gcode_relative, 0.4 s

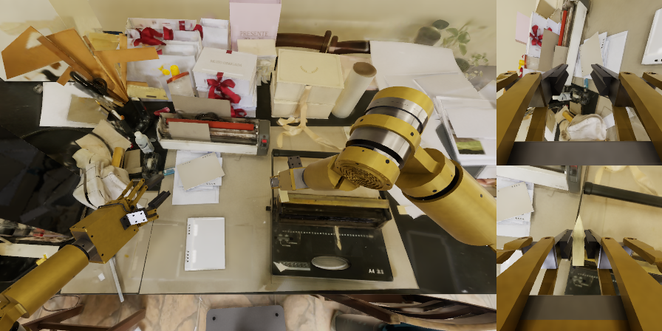R 549 -94 149, 37 4 -93, 10 -99 -1, 21. L 543 244 151, 76 -30 -57, -63 -17 -76, 40. Camera 306 34 703, 47 -5 -88, -4 -100 4

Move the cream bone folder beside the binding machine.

T1 G91 G1 X-12.8 Y19.9 Z0.4 A0.4 B0.1 C-0.7 S17.5
T2 G91 G1 X0.0 Y0.0 Z0.0 A0.0 B0.0 C0.0 S41.1
